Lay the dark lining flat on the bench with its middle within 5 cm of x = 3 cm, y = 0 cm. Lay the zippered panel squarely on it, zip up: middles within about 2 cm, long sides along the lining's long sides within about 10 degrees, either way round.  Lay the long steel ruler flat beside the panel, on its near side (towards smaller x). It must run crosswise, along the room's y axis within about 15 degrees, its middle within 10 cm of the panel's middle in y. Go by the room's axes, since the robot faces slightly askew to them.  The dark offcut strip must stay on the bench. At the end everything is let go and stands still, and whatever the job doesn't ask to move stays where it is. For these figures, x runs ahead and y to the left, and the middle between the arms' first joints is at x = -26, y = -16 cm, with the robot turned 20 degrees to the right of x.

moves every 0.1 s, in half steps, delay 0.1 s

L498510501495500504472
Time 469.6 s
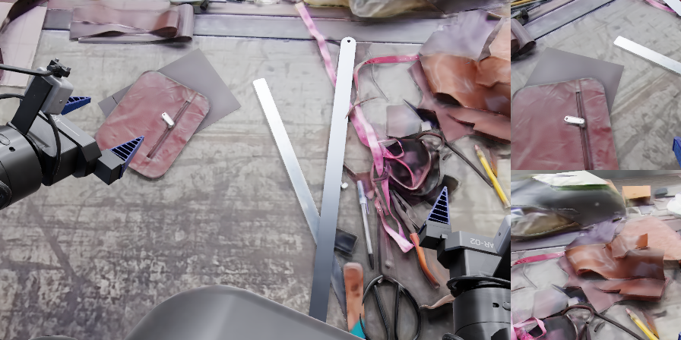C569 R579665306522529593597500477104e551655178 L449663336551555566579499439103e386639235

L496518499490498508472
L491534499481496513483
L489546500474496518500
L487552500471498521500
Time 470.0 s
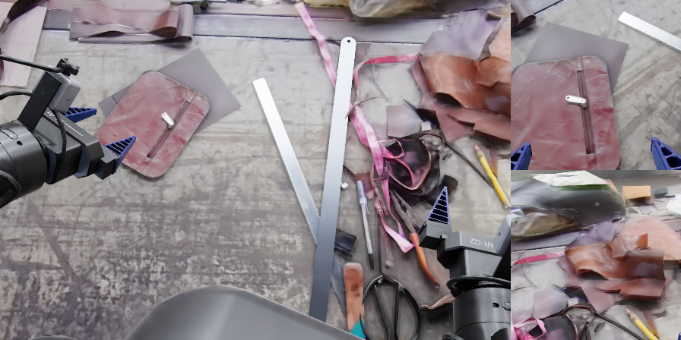C569 R579665306522529593597500477104e551655178 L447669335545565561581498441076e385639240

L487554500471498521500
L487554500469496521500
L487554500469496521500
L488552502471496521500
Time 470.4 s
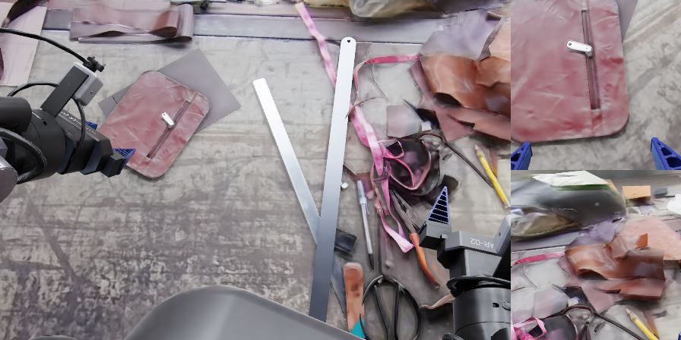C569 R579665306522529593597500477104e551655178 L444680334533583545583498444076e384637256

L487554500469494521500
L487554500469496521500
L485554501471496521500
L485554501469494520500
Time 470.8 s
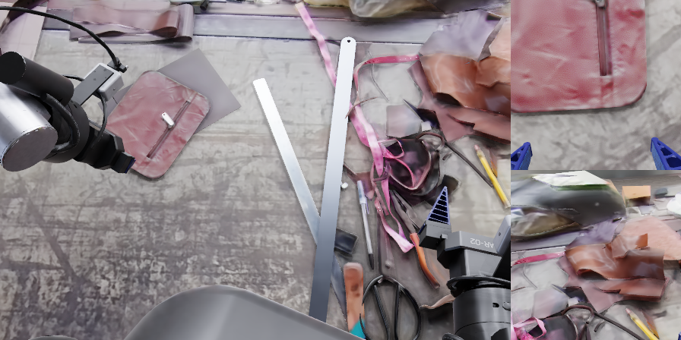C569 R579665306522529593597500477104e551655178 L441691334518595526585499447076e389635271

L485554501469494521500e532480572
L490548501478496516500e521478554
L487542500485498512500
L491534499489498506500
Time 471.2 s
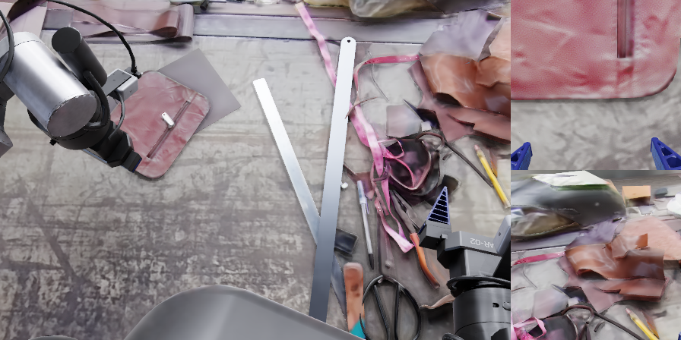C569 R579665306522529593597500477104e551655178 L438702334505599509587500450076e394633282

L494526500493500505500
L496518501495500504500e503488516
L498516501e498484513
L494512502
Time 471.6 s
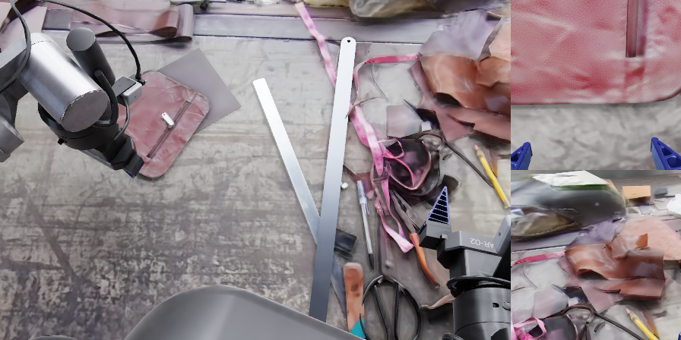C569 R579665306522529593597500477104e551655178 L438707333503600504587500450076e396633284

L497512499
L498512501
L497512499
L497512499
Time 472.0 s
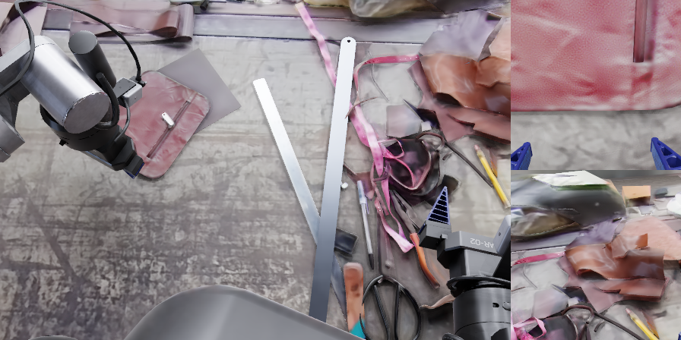C569 R579665306522529593597500477104e551655178 L437709334502600504587500451076e396632285

L497512499e498492505
L497508499e496490508
L496502501
hold
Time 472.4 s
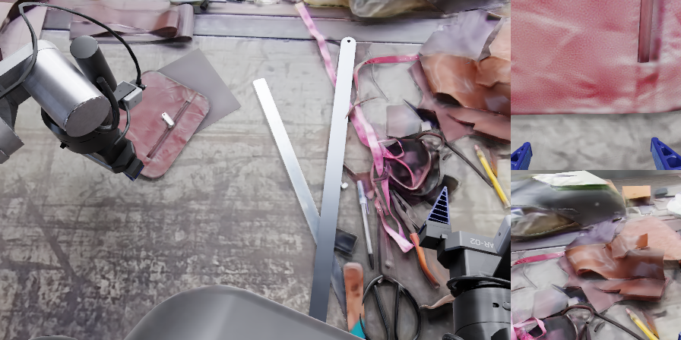C569 R579665306522529593597500477104e551655178 L437711333502600504587500450076e396631285

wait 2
L498502501
L496504501
L496506499
L496508499
L497508499
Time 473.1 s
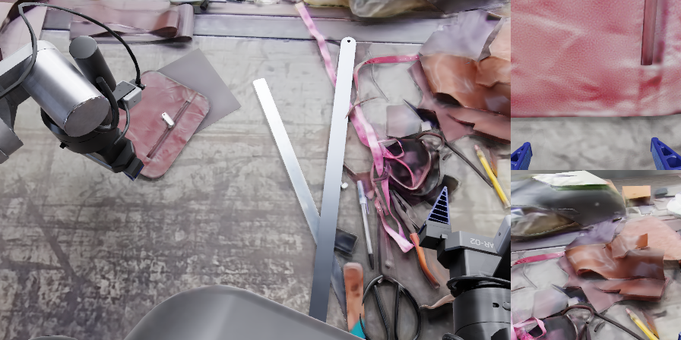C569 R579665306522529593597500477104e551655178 L436711334502600504587500451076e396631285

L499508498
L499508498
L499508498
L499508498
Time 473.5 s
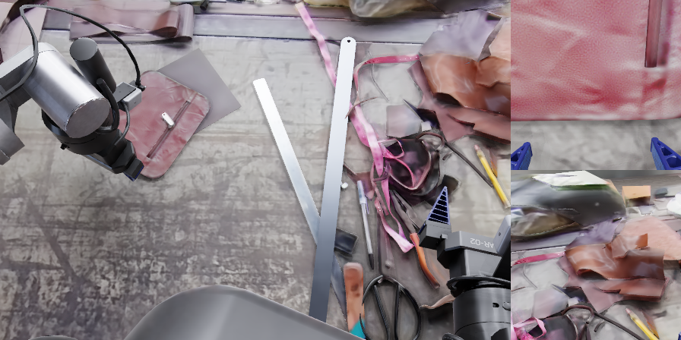C569 R579665306522529593597500477104e551655178 L436712334502600504587500451076e396632285

L499508498
L499508498
L499508498
L499508498
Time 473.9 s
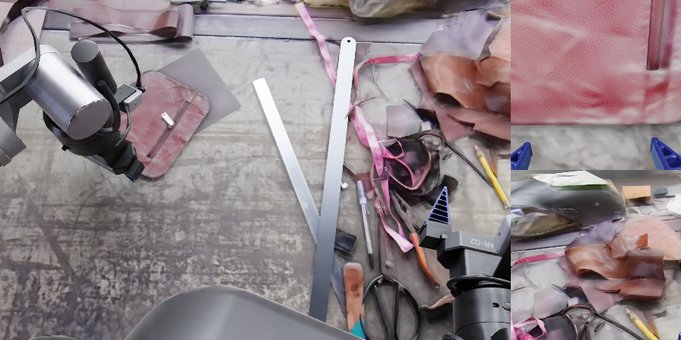C569 R579665306522529593597500477104e551655178 L436714334502600504587500451076e396632285

L499508498
L499508498
L500500500
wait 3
L499500503500504500500
L498500505500506500500
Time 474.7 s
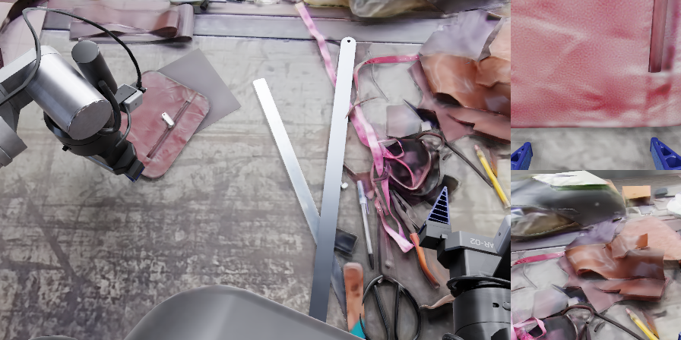C569 R579665306522529593597500477104e551655178 L436714334502600504587500450075e396632285

L495500510500510500500
L494500513500516500500
L491500518500520500500
L490500520500522500500
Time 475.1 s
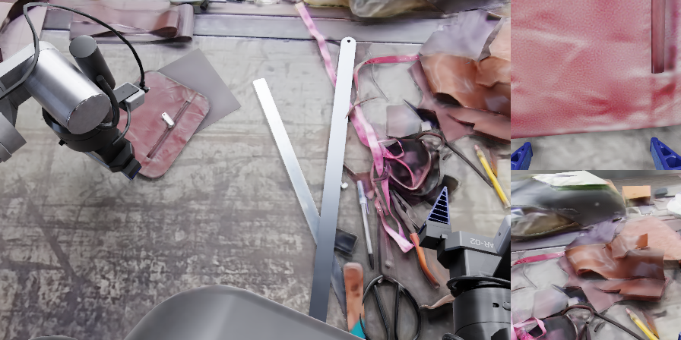C569 R579665306522529593597500477104e551655178 L435714336503600503581500442075e397631286

L491500522502522499500
L491500522502522499500
L493500522500522500500
L493500524501522502500
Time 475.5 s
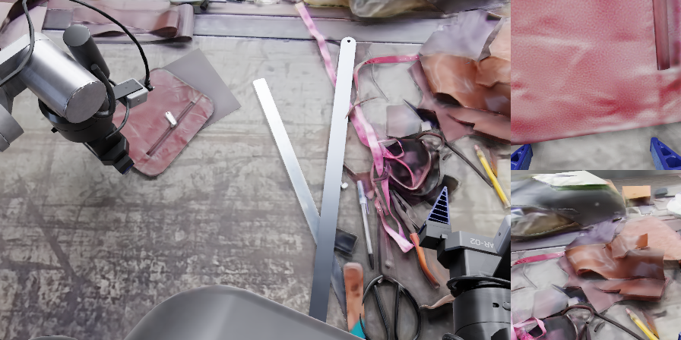C569 R579665306522529593597500477104e551655178 L433714340504600503570500429075e398630288

L496500525501520502500
L498500524500518500500
L500500523501516497500
L501500521502514499500
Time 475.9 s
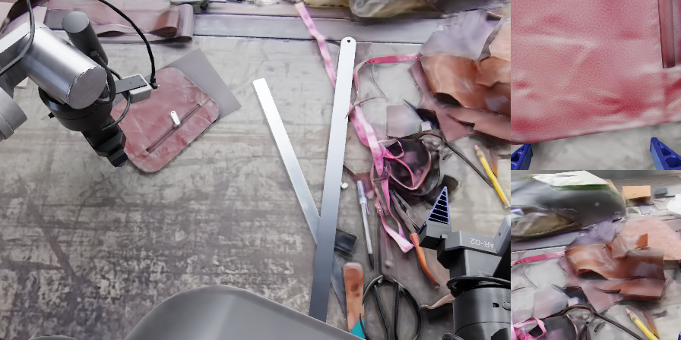C569 R579665306522529593597500477104e551655178 L432714345504600503559500419075e400629291

L502500516500510500500
L503500509
L501500508500504500500
L501500508500506500500
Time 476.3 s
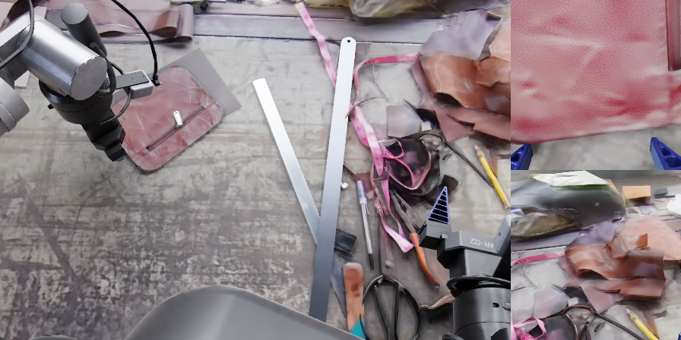C569 R579665306522529593597500477104e551655178 L432714347504600502554500416075e402628293

L504500511500506500500
L504500511500508500500
L504500511502508499500
L502500506
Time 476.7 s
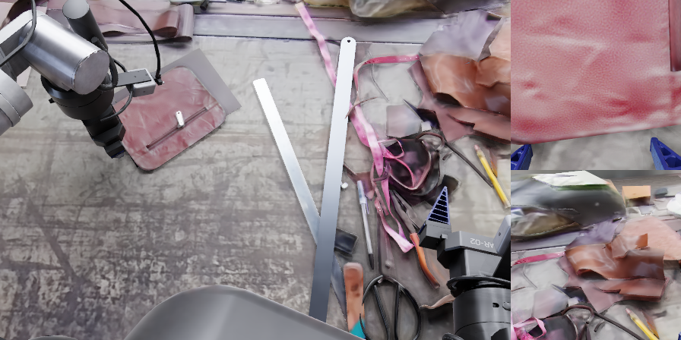C569 R579665306522529593597500477104e551655178 L433714349504600502550500413075e403628294

hold
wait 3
L497488499
L493476498
L498474507
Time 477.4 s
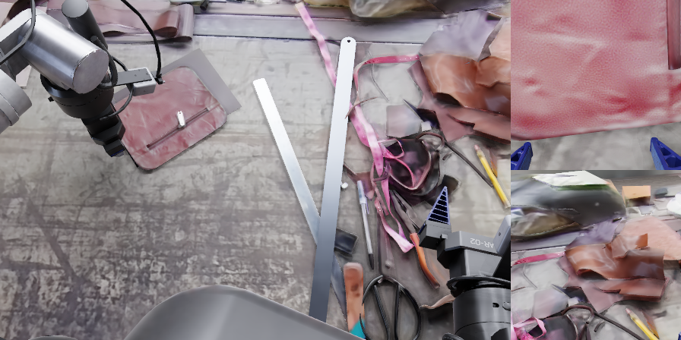C569 R579665306522529593597500477104e551655178 L433712350504600503549501413075e403627294

L504480518501498497500
L515482537507494489460
L520484550512490485460
L522490556516486479461
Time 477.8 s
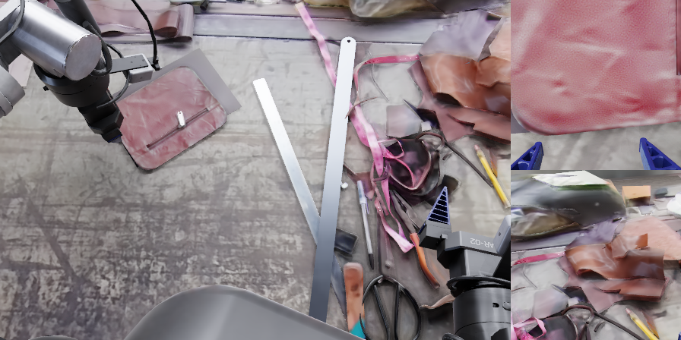C569 R579665306522529593597500477104e551655178 L434709355508599506551501414052e403626295

L522498556519484474480
L514504552519482474492
L516504552519482474500
L519502553519484474500
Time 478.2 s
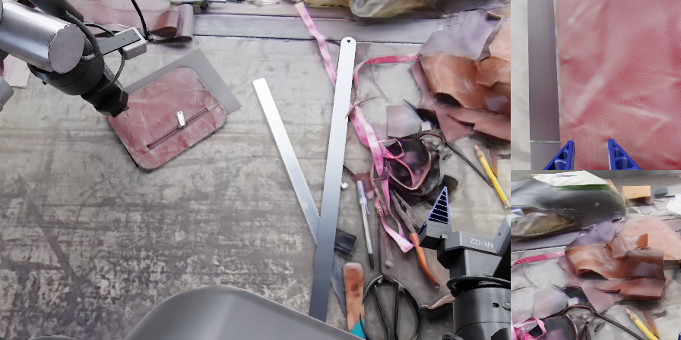C569 R579665306522529593597500477104e551655178 L439708367524595521561503421023e402628293

L515504550517484475500
L509504531509490484500
L506506523507492489500
L510506528507494491500
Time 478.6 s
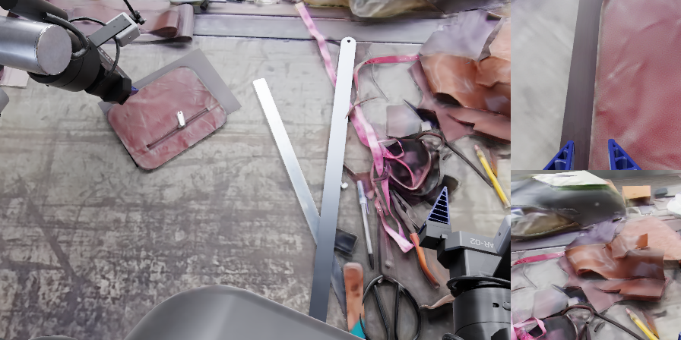C569 R579665306522529593597500477104e551655178 L442708375534588533568501426023e403631292

L510506528507494491500
L509504525506494492500
L506502517504496494500
L505502513
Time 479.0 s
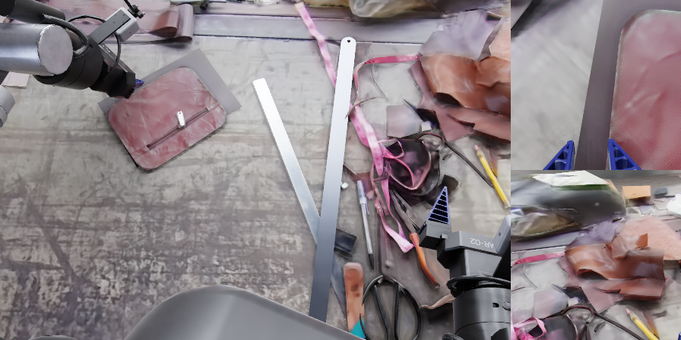C569 R579665306522529593597500477104e551655178 L443710380538584538570501429023e406632292

L504502511
L504504511501498497500
L504504511
L503504509
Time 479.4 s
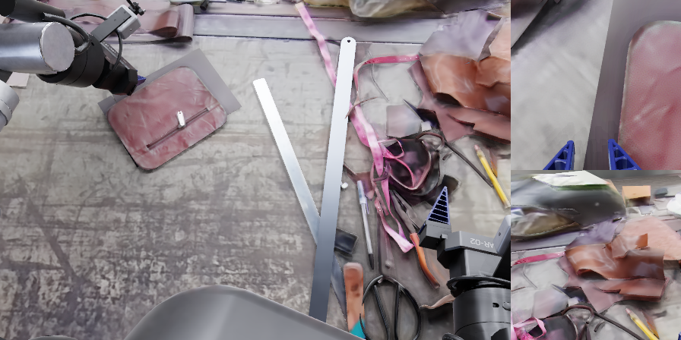C569 R579665306522529593597500477104e551655178 L444711382538583540571501429023e408632294

L506502511
L505502507
L503502503
hold
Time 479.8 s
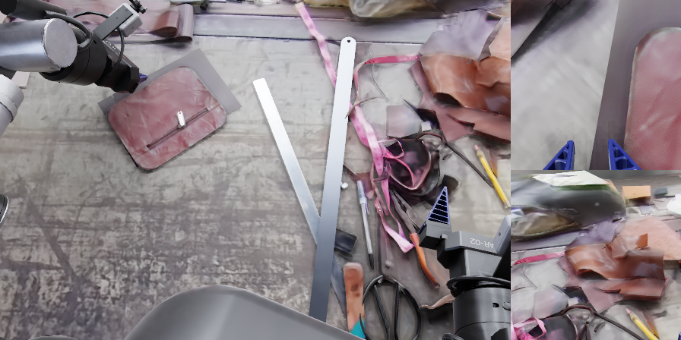C569 R579665306522529593597500477104e551655178 L445711384539583540571501430023e410632295

hold
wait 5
L498502501
L498506501499502498500
L498506501
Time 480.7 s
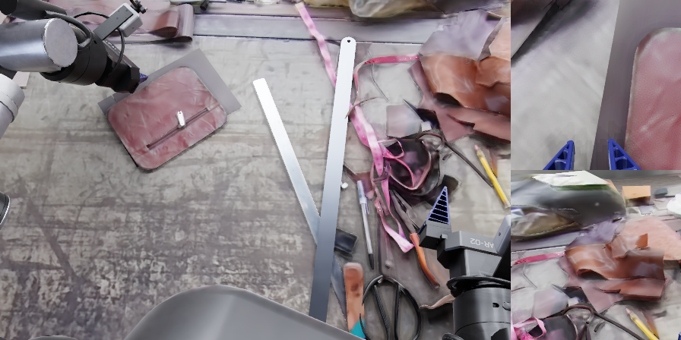C569 R579665306522529593597500477104e551655178 L445712384539583540571500429023e411632295

L497504503
L499504503
L501504502
L500504500
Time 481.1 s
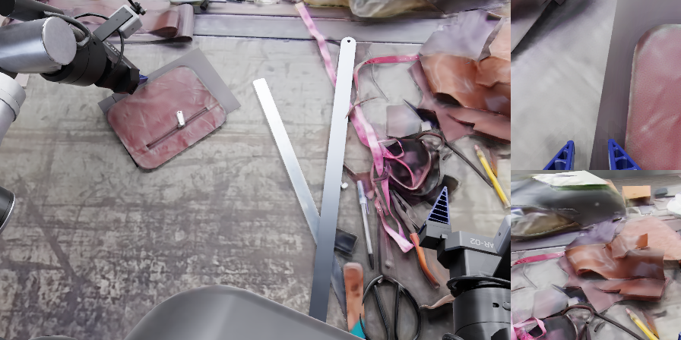C569 R579665306522529593597500477104e551655178 L444713384540583539570500429023e412632296

L498504501
L498506501
L498506501
L500500500
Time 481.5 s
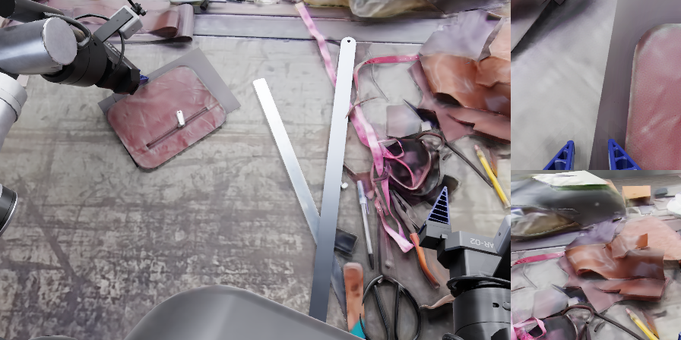C569 R579665306522529593597500477104e551655178 L445713384540583539570500429023e413632296

L500500500
hold
hold
L499502498500500500477
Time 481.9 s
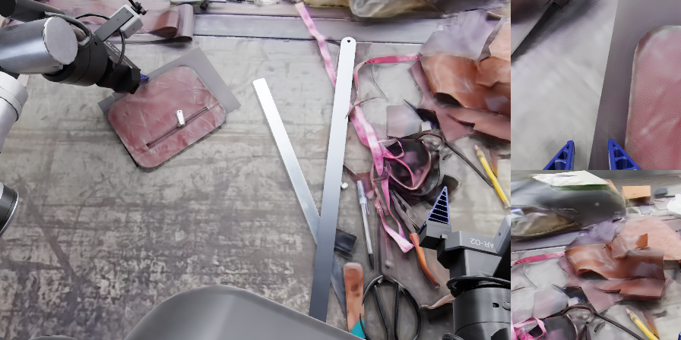C569 R579665306522529593597500477104e551655178 L445713384540583539571500429023e413632296

L499502498500500500477
L497502499500500500489
L497502499500500500491
L497502499500500500491
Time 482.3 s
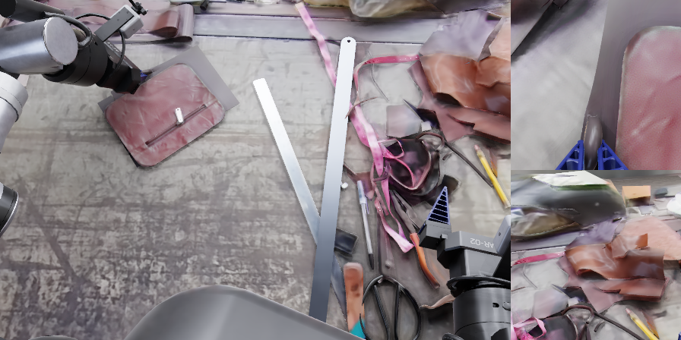C569 R579665306522529593597500477104e551655178 L445713384540583539570500429010e413632296

L497502499500500500491
hold
L500500500
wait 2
L516498490501504508491
L533494480504508518491
L556494465499516515491
L568494457494522508491
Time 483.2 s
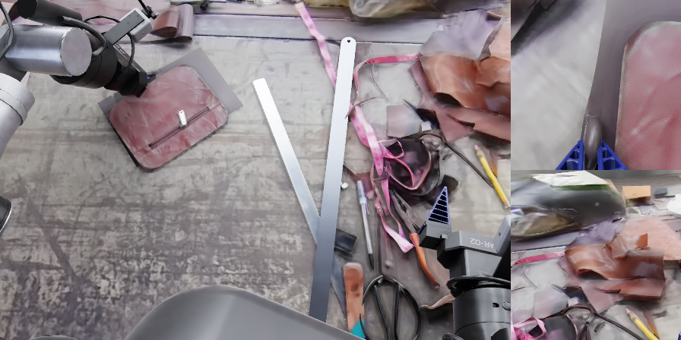C569 R579665306522529593597500477104e551655178 L448713382535585539568506427010e411633295

L551494469495516504491
L549496464492516503491
L550496455491518503491
L552496454492518501491
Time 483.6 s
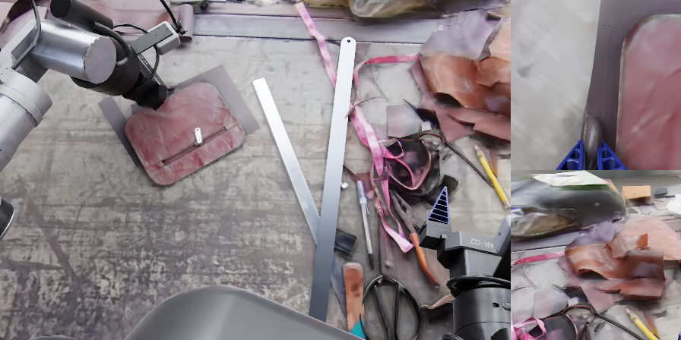C569 R579665306522529593597500477104e551655178 L458713374536588530559504419010e412633294

L546496450492514503491
L543496440491510505491
L534498448493508505491
L527498446497506503491
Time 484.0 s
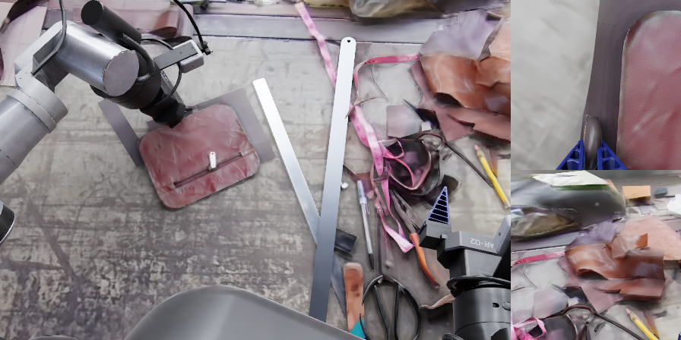C569 R579665306522529593597500477104e551655178 L466713363535591522552500414010e411635293

L526498436498504505491
L527498433498506505491
L523498433499506503491
L515498429498506501491
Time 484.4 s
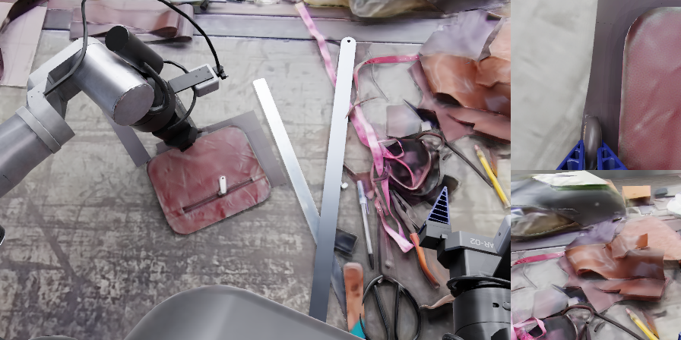C569 R579665306522529593597500477104e551655178 L471712351533592519549500413010e408636290

L510498445500506500491
L501498455500508500491
L492498452500510500491
L472500444500514500491e459500463
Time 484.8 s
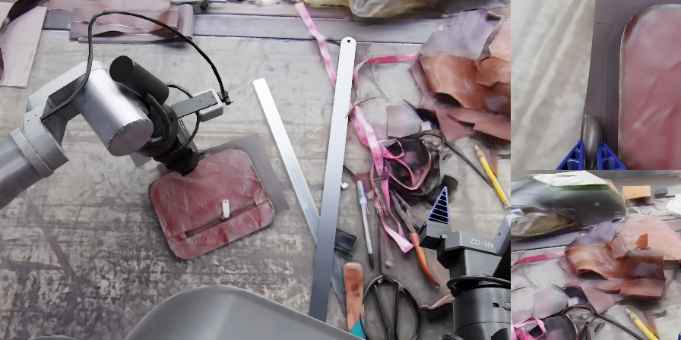C569 R579665306522529593597500477104e551655178 L472712340533593517545500411010e403638285

L460498442500516500491e449494459
L471498466500510500491
L468498471500512500491
L453498464500516500491
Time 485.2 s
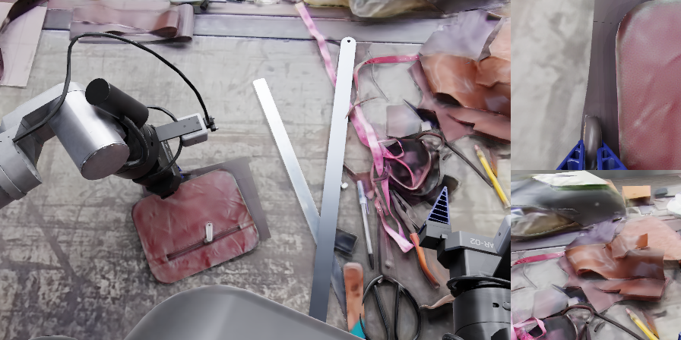C569 R579665306522529593597500477104e551655178 L465712331535593514537500407010e395636279

L446498462500516500491
L454498467500514500491
L461498474500512500491
L467498478500510500491
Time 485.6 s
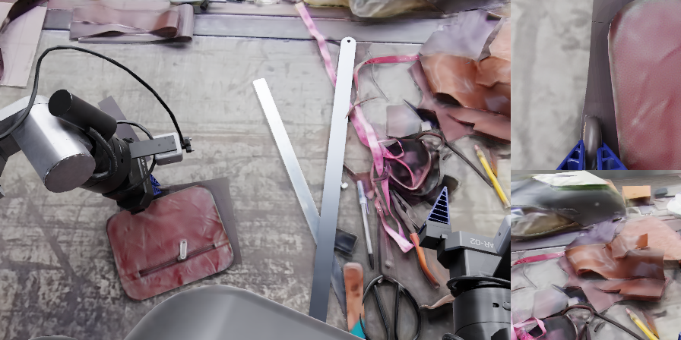C569 R579665306522529593597500477104e551655178 L456713324536593510527500404010e387631274

L472498482500508500491
L481498488500506500491
L486498490500506500491
L487498492
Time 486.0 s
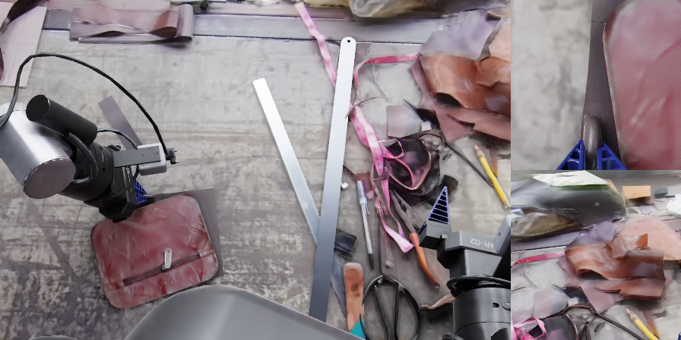C569 R579665306522529593597500477104e551655178 L450713320536593508521500402009e383628271

L489498493502504499491
L492498494
L492498494500504500492
L492496494
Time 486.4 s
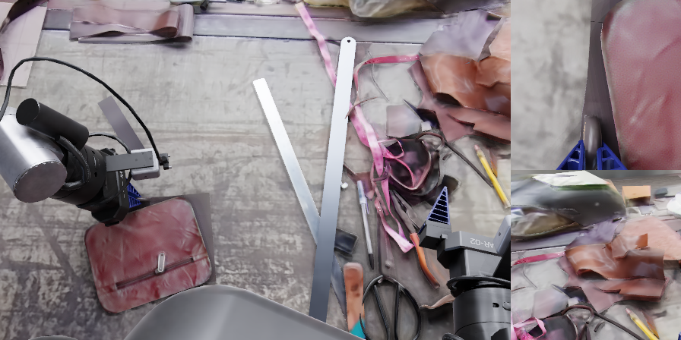C569 R579665306522529593597500477104e551655178 L448713319537593507519500402009e381627269

L492498496500502500492
L494498496499504498492
L497498497
L498498501
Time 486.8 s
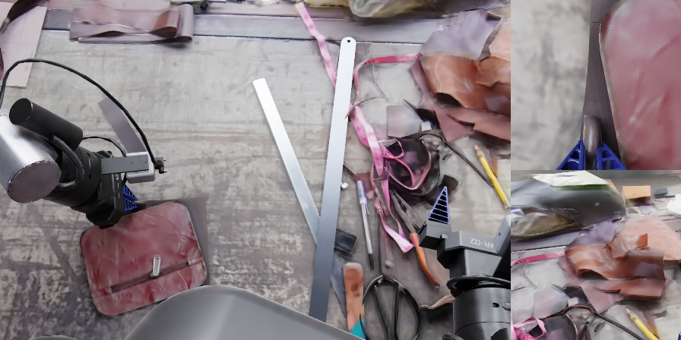C569 R579665306522529593597500477104e551655178 L446713317537593506517500401009e380625269

L501496502
L501496504
L503498503
L503498501
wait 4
L501498502502500499514
L501498502502500499512
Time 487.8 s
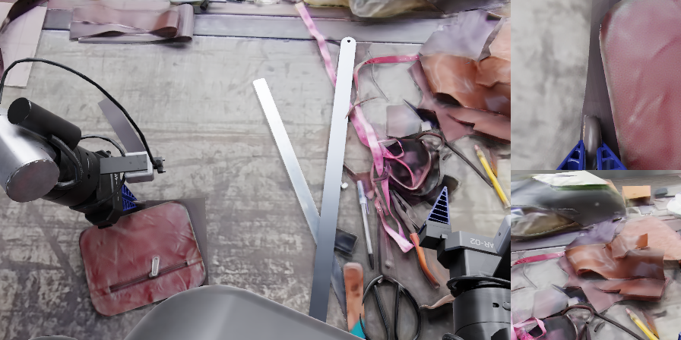C569 R579665306522529593597500477104e551655178 L446712318537593506516500401010e380625269

L500500500500500500509
hold
hold
hold
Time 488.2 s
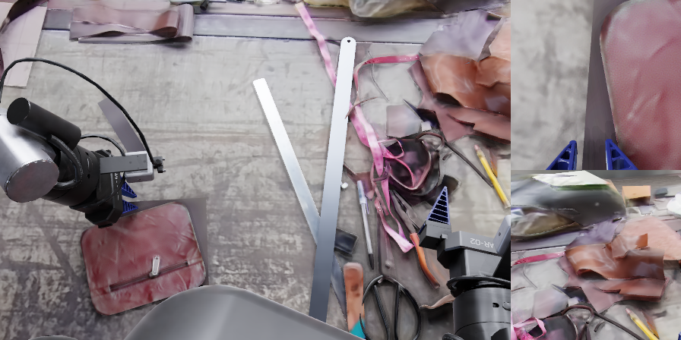C569 R579665306522529593597500477104e551655178 L446712318537593506516500401020e380625269

L500488489
L502474480
L502466470499492503540
L504464463497484503540
L504478463493474505540
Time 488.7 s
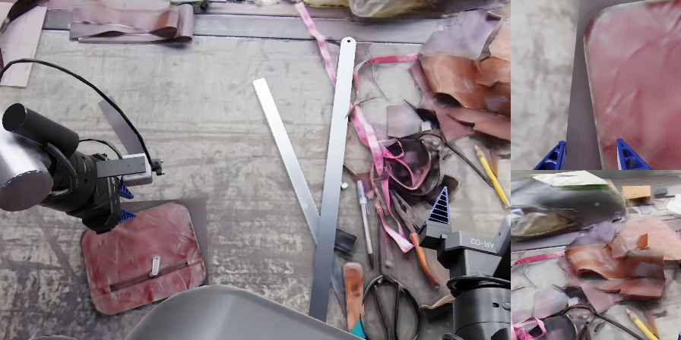C569 R579665306522529593597500477104e551655178 L447707313536593507521499402043e378622267

L501492468491466505522
L506500468491464503510
L504500469493464505500
L504500469491464505500
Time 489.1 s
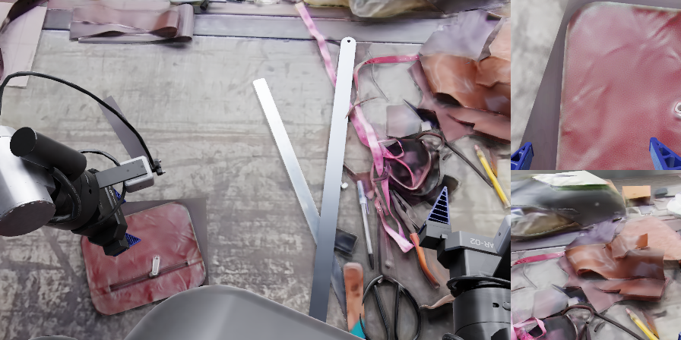C569 R579665306522529593597500477104e551655178 L447705307530595510545495411074e377624264

L505500466491466503500
L504500469491464505500
L503500467491464505500
L506500468491464505500
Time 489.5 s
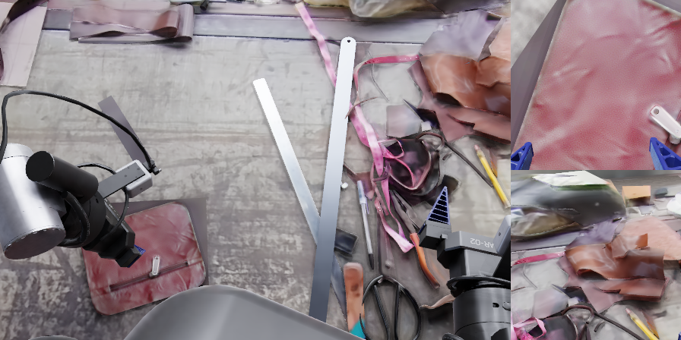C569 R579665306522529593597500477104e551655178 L447706301524597511568492427074e379628260

L506500468491464505500
L506500468491464503500
L506500470492464503500
L504500469491464505500
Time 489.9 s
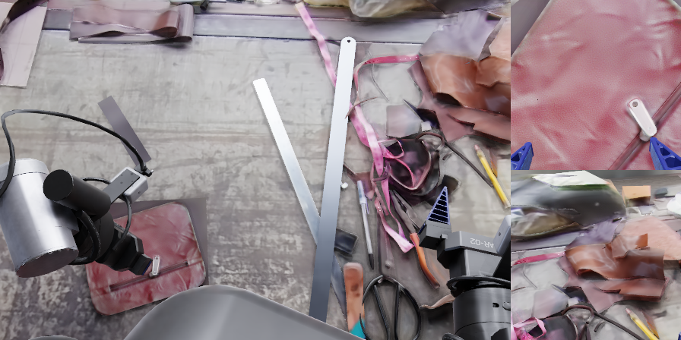C569 R579665306522529593597500477104e551655178 L448706295517598511585491449074e382634257

L505500466491464505500
L505500473491464505500
L506500470491464503500
L505500471493464505500e508506504
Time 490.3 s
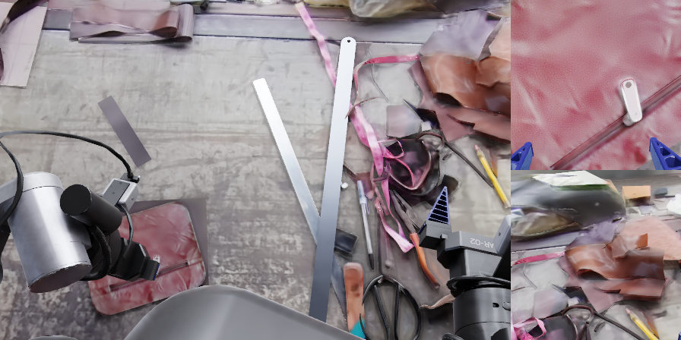C569 R579665306522529593597500477104e551655178 L448706288510599507596492475074e386639254

L504500469491464505500e502500512
L502500470491466505500
L505500471491464505500
L504500469491464505500e506504506
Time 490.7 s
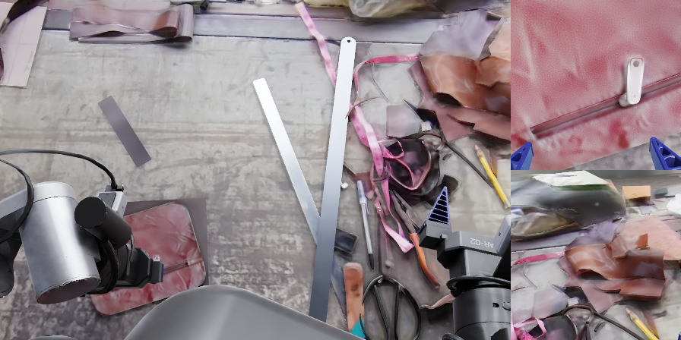C569 R579665306522529593597500477104e551655178 L449706282505600503600495503074e388641255

L504500469491464505500e500498513
L504504469493472505500
L506506468494480502500
L503506471496484501500e491490505
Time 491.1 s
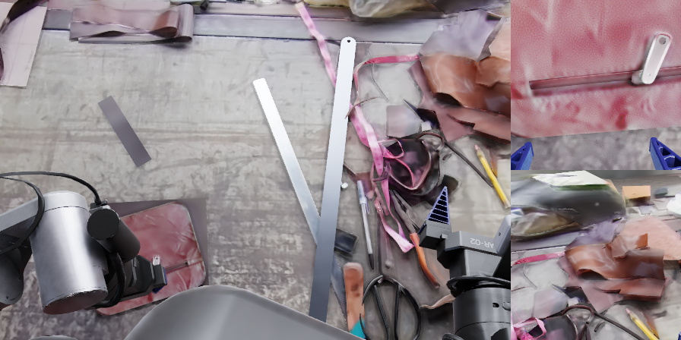C569 R579665306522529593597500477104e551655178 L449707276501600499597499526074e389642255

L502504480498490501500e485480522
L502504487
L502504489500498500500
L502504489e490484520
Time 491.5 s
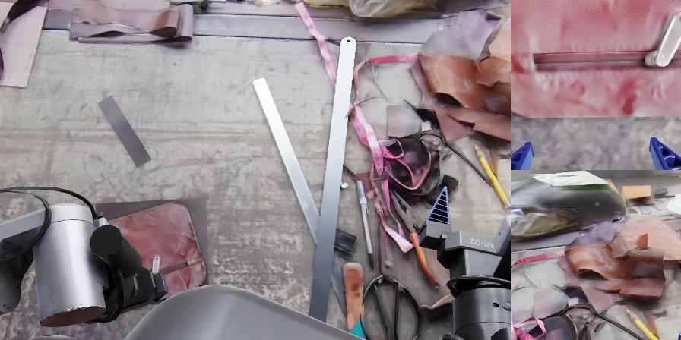C569 R579665306522529593597500477104e551655178 L450708272501600497595500532074e387640256

L502504489e488480527
L501504491
L503504490
L501504491e495488517
